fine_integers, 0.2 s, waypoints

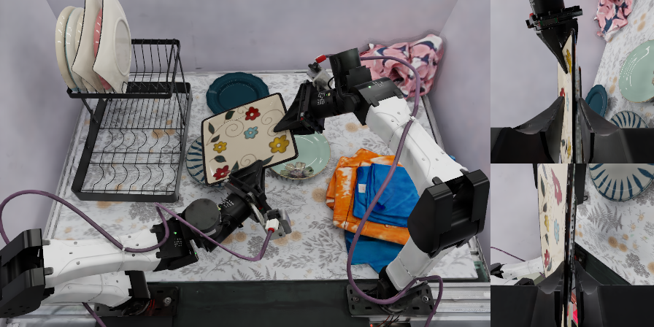R 327 -45 273, 22 79 -57, 0 -58 -81, 8. L 212 1 284, 70 -71 3, -28 -32 -90, 16. Camera -185 18 964, 52 2 -86, 0 -100 -2
32689,-4491,27335,-21817,1264,-2489,820,21193,120,28442,-11617,16682,-20680,1610

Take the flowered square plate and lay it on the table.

32769,-4223,28344,-21502,849,-2802,0,21156,-139,27050,-11862,16903,-20487,3190
